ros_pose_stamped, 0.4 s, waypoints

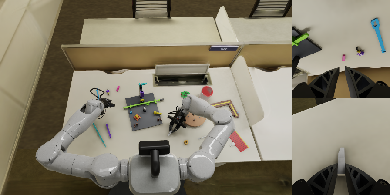R 307 -170 14, -57 43 -70, 61 79 0, 11. L 509 281 135, 62 -19 -76, 29 96 0, 20. Camera -106 45 1272, 48 -3 -87, -4 -100 1
right_pose: {position: {x: 0.3069, y: -0.1696, z: 0.0143}, orientation: {x: -0.299, y: -0.873, z: -0.124, w: 0.366}}
right_gripper: {position: 0.0112}
left_pose: {position: {x: 0.5094, y: 0.2808, z: 0.1349}, orientation: {x: 0.139, y: 0.927, z: -0.053, w: 0.345}}
left_gripper: {position: 0.0201}

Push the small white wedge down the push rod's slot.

right_pose: {position: {x: 0.3552, y: -0.1646, z: 0.0732}, orientation: {x: -0.222, y: -0.947, z: -0.112, w: 0.204}}
right_gripper: {position: 0.0000}
left_pose: {position: {x: 0.5092, y: 0.2810, z: 0.1348}, orientation: {x: 0.139, y: 0.927, z: -0.053, w: 0.345}}
left_gripper: {position: 0.0215}
